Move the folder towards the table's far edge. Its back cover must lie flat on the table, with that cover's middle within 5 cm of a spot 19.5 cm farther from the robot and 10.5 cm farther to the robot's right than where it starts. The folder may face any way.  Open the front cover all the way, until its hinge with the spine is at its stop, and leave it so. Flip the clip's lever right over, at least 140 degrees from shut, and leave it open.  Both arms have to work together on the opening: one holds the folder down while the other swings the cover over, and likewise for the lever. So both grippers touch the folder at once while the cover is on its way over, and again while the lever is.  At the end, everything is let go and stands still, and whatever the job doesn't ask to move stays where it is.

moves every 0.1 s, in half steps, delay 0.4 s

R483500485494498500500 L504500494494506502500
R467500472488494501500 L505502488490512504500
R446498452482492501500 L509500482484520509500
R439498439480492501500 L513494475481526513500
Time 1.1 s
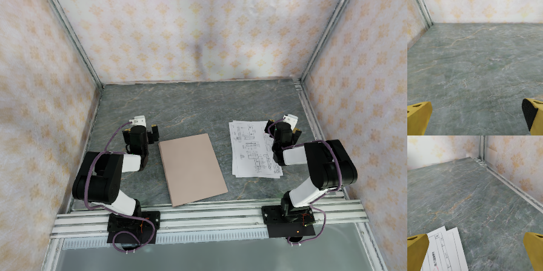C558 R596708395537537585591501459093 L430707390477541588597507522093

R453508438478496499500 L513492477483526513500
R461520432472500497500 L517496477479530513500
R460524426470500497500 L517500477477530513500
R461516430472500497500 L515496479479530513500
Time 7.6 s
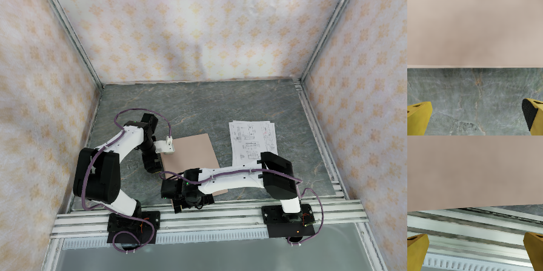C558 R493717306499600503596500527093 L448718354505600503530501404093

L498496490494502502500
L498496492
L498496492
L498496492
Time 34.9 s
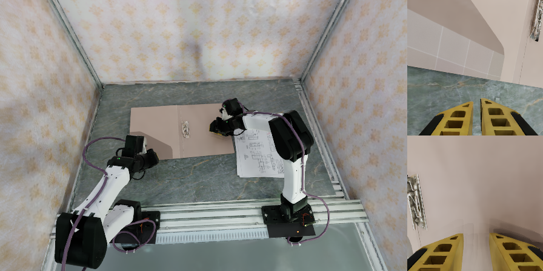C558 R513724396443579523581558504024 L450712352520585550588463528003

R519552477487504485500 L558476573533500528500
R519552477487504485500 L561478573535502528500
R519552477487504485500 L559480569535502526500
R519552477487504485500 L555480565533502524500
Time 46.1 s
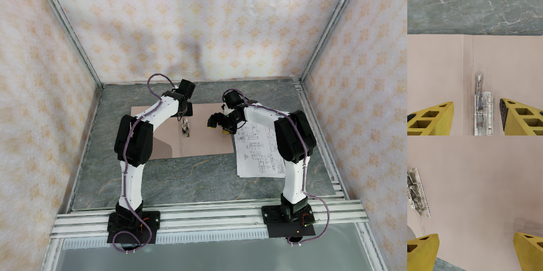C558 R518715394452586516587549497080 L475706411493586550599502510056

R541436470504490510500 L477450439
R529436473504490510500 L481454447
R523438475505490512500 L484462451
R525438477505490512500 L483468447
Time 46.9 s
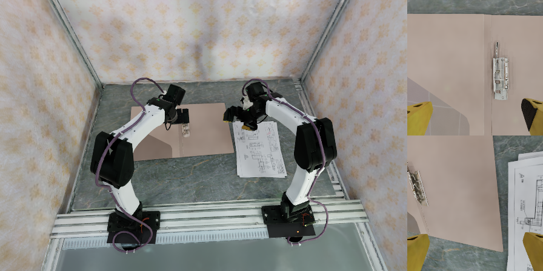C558 R537703392454587518588548496092 L467695393493587550599502510092

R509444482507492512500 L488472465
R509444484509494512500 L488472463
R505442486509494512500 L488474467
R499442488509494512500 L493476470
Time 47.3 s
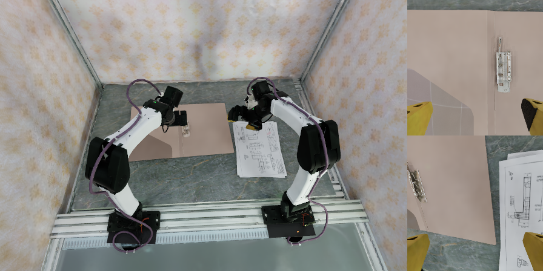C558 R541701390453587518588548496092 L465693390493586550599502510092

R495446488509494512500 L495478476
R494448490509494512500 L495480478
R494448492511494514500 L495480478
R494448492511494514500 L495480480
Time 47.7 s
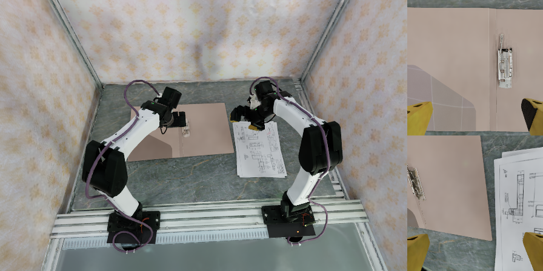C558 R543700389454587517588548496092 L464692387493587550599502510092

R494448492511494514500 L495480480
R494450494509494512500 L495480480
R494450492509494512500 L495480480
R494456494508496510500 L495480480
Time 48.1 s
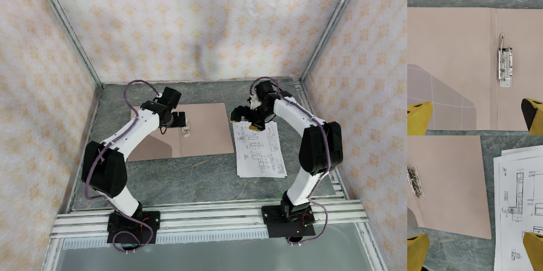C558 R543700389454587517588548496092 L464692387493587549599502510092

R494460496508496510500 L495480484
R496462496506496508500 L498486490
R496464496506496508500 L502498494
R496464496506496508500 L502504496
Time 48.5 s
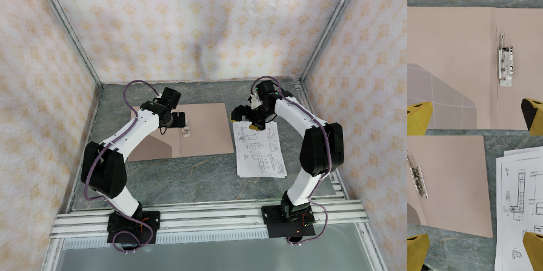C558 R543698389452586517587549497092 L464691386493587550599502510092

R494464498506498508500 L502504496
R496464498506498508500 L502504498
R496464498506498508500
R496464498506498508500
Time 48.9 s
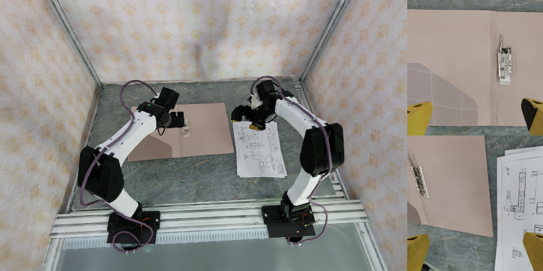C558 R543698388452586517587549498092 L463689385494586551599501510092

R496464498506498508500
R496464498506498508500
R496466498506498508500
R494474500506498506500
R496484502
R496492504
R496494504
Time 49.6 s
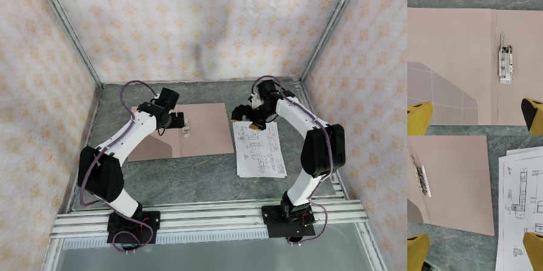C558 R543696388450585518586551498092 L463689385493586551599501510092

R496494504
R498494504
R498494504
R498494504
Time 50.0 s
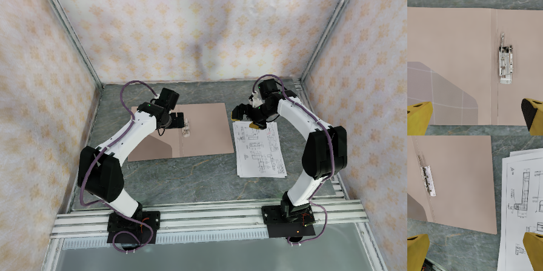C558 R543694388449584519585552499092 L463689385493586551599501511092

R498494504
R498494504
R498494504
R498494504
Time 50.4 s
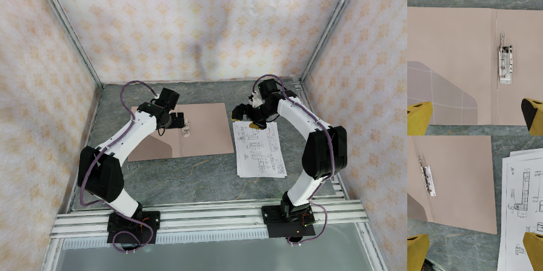C558 R543694388449584519585552499092 L463690385493586551599501511092

R498494504
R498494504
R498494504
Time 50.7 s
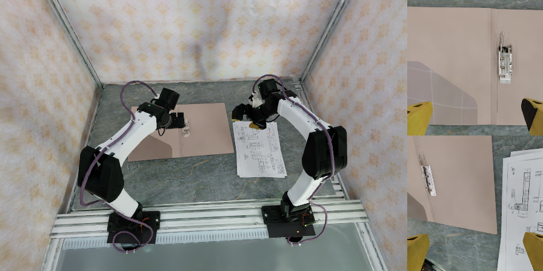C558 R543694388449584519585552499092 L463690385494586551599501511092

done
